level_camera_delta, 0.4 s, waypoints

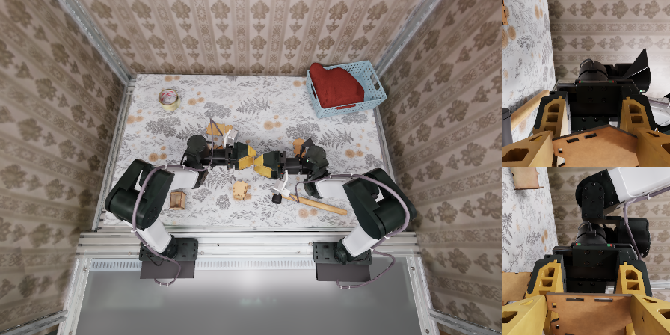R 26 685 247, -100 2 1, -1 -100 2, 54. L 10 686 277, 100 2 2, 2 -100 5, 54. Camera 850, 1 94 33, 100 -1 0

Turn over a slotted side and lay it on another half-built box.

R500500500500500500513 L500500500500500500490
